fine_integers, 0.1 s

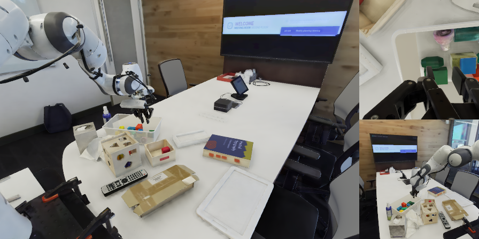R 703 284 145, 14 -2 -99, -37 93 -7, 31. Camera 79 -489 643, 69 57 -45, 63 -78 -2
70345,28434,14482,-5756,29477,-697,3125

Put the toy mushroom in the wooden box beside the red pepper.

70925,29518,14391,-6905,28912,-441,3085
